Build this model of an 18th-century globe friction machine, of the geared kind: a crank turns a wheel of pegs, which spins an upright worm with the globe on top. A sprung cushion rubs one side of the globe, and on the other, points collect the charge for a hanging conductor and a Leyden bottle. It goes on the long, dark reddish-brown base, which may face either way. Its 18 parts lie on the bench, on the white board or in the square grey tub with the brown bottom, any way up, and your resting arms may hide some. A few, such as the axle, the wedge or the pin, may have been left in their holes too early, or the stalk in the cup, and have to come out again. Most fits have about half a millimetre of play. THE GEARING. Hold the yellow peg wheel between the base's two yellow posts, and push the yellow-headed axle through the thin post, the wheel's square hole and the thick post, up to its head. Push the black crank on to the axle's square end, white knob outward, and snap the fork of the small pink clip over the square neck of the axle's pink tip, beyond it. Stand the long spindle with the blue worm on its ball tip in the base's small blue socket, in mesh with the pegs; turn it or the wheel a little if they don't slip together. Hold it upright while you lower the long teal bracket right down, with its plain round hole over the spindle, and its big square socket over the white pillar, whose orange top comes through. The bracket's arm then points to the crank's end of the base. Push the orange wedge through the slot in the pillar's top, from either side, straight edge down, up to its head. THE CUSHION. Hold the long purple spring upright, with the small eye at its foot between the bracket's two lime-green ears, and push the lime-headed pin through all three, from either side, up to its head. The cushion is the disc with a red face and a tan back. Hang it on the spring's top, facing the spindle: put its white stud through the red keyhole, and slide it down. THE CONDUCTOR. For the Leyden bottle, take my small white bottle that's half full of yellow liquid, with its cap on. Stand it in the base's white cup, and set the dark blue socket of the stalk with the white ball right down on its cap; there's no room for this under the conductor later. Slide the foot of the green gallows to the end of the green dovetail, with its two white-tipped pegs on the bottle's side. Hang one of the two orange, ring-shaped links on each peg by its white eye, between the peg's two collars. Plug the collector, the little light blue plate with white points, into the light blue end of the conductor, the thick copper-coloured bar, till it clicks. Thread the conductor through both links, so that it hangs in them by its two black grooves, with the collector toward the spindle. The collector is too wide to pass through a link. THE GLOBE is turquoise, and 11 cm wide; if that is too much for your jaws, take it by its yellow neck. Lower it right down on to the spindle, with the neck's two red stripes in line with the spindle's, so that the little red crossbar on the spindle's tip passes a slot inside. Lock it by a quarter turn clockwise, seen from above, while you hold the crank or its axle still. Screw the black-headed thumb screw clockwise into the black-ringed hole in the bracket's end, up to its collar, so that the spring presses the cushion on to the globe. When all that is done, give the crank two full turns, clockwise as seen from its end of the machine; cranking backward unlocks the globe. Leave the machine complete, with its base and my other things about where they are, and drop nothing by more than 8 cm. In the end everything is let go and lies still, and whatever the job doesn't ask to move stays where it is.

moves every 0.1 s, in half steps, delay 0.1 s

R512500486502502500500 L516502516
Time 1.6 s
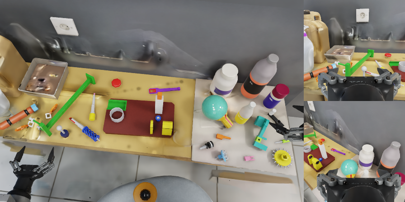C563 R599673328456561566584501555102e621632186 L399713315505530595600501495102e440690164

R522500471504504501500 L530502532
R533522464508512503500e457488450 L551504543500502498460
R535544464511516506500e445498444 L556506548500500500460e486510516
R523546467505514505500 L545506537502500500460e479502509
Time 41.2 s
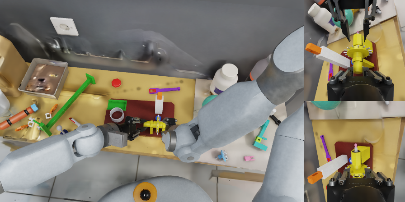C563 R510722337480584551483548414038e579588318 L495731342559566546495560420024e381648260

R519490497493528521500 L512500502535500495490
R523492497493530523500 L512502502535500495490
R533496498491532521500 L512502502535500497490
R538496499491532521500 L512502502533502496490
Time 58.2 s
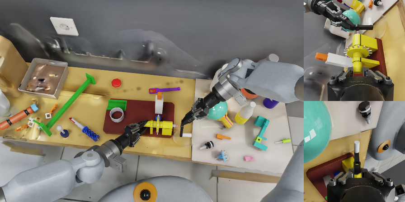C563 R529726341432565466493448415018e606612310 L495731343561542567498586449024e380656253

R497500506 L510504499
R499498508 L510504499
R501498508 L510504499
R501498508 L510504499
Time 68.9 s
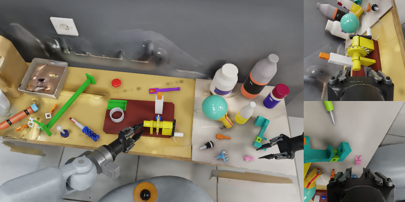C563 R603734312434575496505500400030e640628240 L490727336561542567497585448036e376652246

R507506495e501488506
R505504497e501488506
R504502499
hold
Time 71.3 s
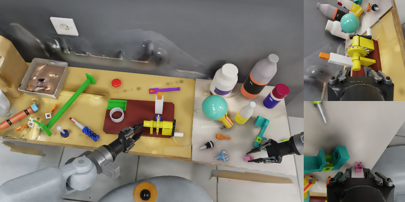C563 R597745311434575497505500400030e640624250 L490727336561542567497585448036e376652246

R495502495500500500471
R497502495500500500482
R498502498500500500484
R498502498500500500484
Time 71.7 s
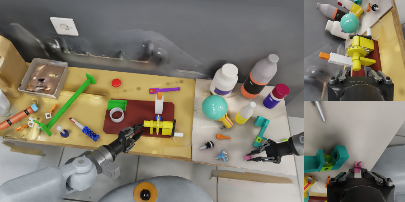C563 R596746311434575497505501400017e640624249 L490727336561542567497585448036e375652246

R499502496500500500484
R499502496
R499502496
R499502496
R499502496
R499502496
R499502496
R499502496
R499502496
R499502496
R499502496
R499502496
R499502496
R499502496
R497482495497506506490 L495494493508504501500
R495464493495512509490 L488488486514508500500
R486444496496516514490 L483486479516510500500
R474430496496516518490 L483486479518512500500
R478448497498512514490 L486492486512508500500
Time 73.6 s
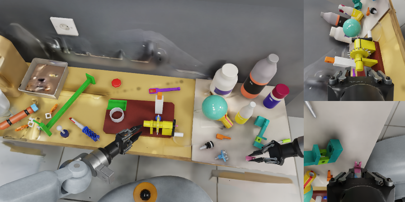C563 R594738309429570500496496400017e640627240 L488723334566534567494591459036e374650243

R478450495496512514490 L487488490512506502500
R469440488494512517490e497490461 L494478487516510502500
R467434487496512518490e497482461 L494474485518512500500
R480462485495506509490 L495486493510508499500
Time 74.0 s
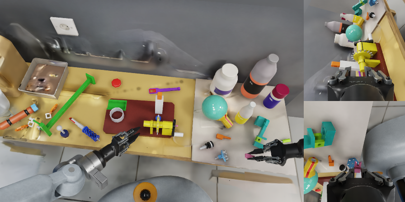C563 R589726308421562505487491401017e640628231 L487719331571527565491595470036e372648240

R478462487495506509490 L494486497510506501500
R465446489494510515490 L499472494518510502500
R459436490494512517490e496476473 L499468492518512500500
R475460492495506509490e501470492 L498482498510506499500
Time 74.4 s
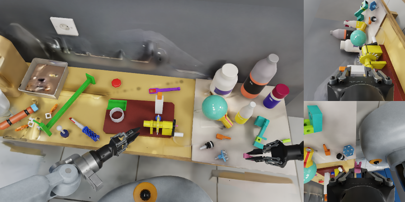C563 R583716306416554508481485403017e639627225 L487714329576520562489598481036e371647238

R463452489492506513490 L500470498516508500500e498502488
R441424492489512523490 L505450493526514502500e496498485
R426412496486512526490e496470483 L499434492530516502500
R423414501486510528490e500462498 L500430488530516502500
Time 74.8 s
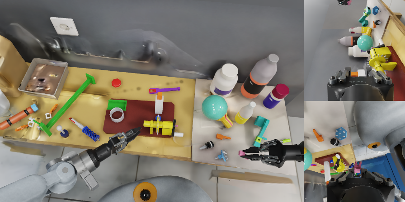C563 R574703305411543512475475406017e638623221 L488706327581512557488599497036e370645236

R417428501482508526490 L493420479530516502500
R412432506482510526490 L491416466530518502500
R420442509487508524490 L488428470526514502500
R432456511489506521490e506480529 L492444473520510501500e493486467
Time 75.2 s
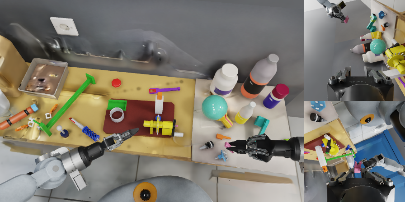C563 R556686308405525516474458413017e638619222 L487688320588501547487597522036e368640231

R436464511487504518490e507478539 L494452471518508500500e494490467
R458482500490500511490 L496470483510504499500
R457484504492502513490 L507482495508504501500
R443478516488506516490 L516484498510506501500
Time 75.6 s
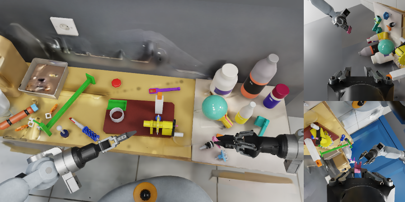C563 R547681310403517518476450417017e639617226 L486682317590498543488595530036e367638227

R429474514485504520490 L522480501512506502500
R455482506492502513490e503496535 L514488502508504501500
R455490506492500511490e504494545 L506494503
R441488518488504516490
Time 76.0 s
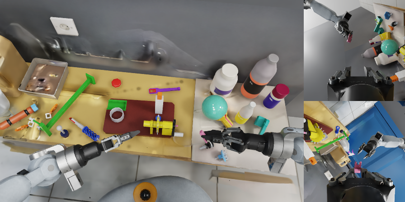C563 R537677314403508521478441422017e640617234 L489680316592496540488593536036e367638228

R429486516485504520490
R430492512483504520490
R429494514481504522490
R436496511483502520490
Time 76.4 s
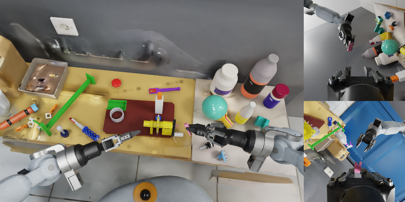C563 R524674319404496526484431430017e640619248 L489680316592496540488592536036e368638229

R436502511483502520490
R437504516481504520490
R448510509484500516490
R459510506486502514490
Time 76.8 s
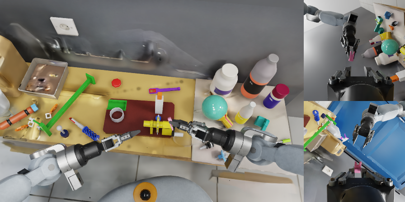C563 R511674323406485530493421439017e637622265 L489680317592496540488592536036e368638229

R467510507486504514490e482530544
R471508502486502512490e485530532
R477506505488502511490
R483502504493500507490
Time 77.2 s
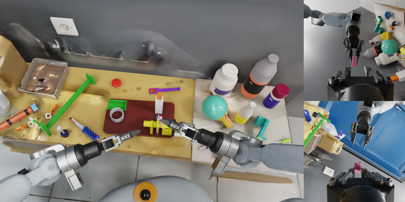C563 R504675325408479535500414449017e633628275 L489680317592496540488592536036e368638229

R487502504495500507490
R489502505493502509490
R490502503493502509490
R490502503493502507490
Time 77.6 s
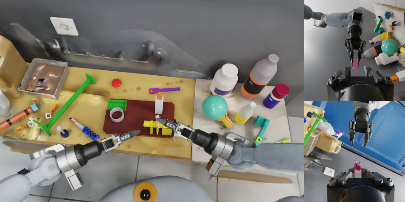C563 R502676326410476536504412452017e631630279 L489680317592496540488592536036e368638229

R490502503493502507490
R492500501495502505490
R494502501491502509490e496520501
R495500503486502514490e494524503
